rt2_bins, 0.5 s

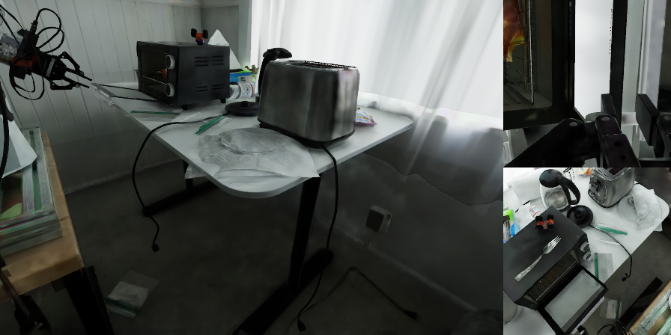R 235 401 78, 85 -10 -51, -52 -5 -86, 24. Camera 119 -658 250, 56 67 -48, 78 -63 3

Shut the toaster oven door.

0 127 128 112 128 128 127 186
